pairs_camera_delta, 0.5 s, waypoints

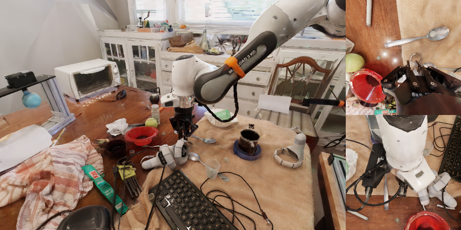R 44 102 735, 2 87 50, 77 30 -57, 20. Camera 512, -1 -86 -52

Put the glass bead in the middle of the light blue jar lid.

position x=+20 y=+9 z=+0 rotation rx=+1.1 ry=+1.0 rz=+1.0 grip=-20
